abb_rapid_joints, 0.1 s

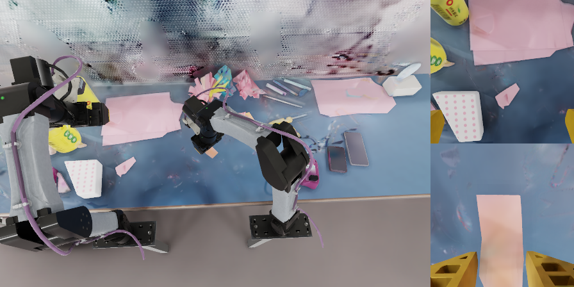R joints 41 108 83 -56 0 1, 292 -21 79, 12 10 -99, 64 -77 0, 34. L joints 13 78 98 -83 6 10, 282 317 301, 47 -1 -88, 2 -100 1, 93. Camera -115 -34 851, 47 -3 -88, -5 -100 0
T_ROB_R: MoveAbsJ [40.8,108.0,82.8,-56.1,0.0,0.8], vmax, fine, tool0;
T_ROB_R: g_MoveTo 34.2;
T_ROB_L: MoveAbsJ [13.2,78.2,98.4,-82.6,6.4,10.4], vmax, fine, tool0;
T_ROB_L: g_MoveTo 93.0;

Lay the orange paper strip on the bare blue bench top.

T_ROB_R: MoveAbsJ [43.4,119.0,89.7,-58.1,-0.1,-4.3], vmax, fine, tool0;
T_ROB_R: g_MoveTo 23.2;
